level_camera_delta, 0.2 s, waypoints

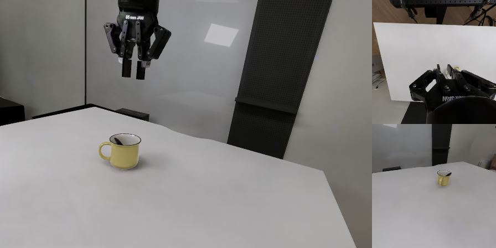R -100 48 437, 0 100 -8, -94 3 35, 30. Camera 360, 4 30 95, 99 -14 0

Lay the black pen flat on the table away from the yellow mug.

R487544593486499508499
